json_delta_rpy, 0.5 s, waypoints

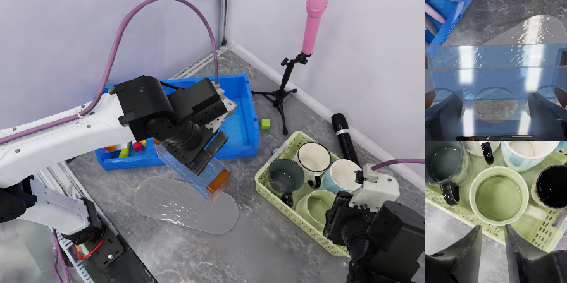R 430 -89 180, 62 43 -66, 55 -83 -2, 24. L 288 213 199, 35 1 -94, 7 -100 2, 63. Camera 145 -3 767, 32 33 -89, 73 -69 0

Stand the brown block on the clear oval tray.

{"right": {"position": {"x": 40.1, "y": 76.8, "z": -20.7}, "rotation": {"roll": -3.1, "pitch": 3.7, "yaw": 0.1}, "grip": 0.30}, "left": {"position": {"x": -58.2, "y": 16.8, "z": -15.7}, "rotation": {"roll": 1.2, "pitch": -0.7, "yaw": 23.1}, "grip": 0.55}}
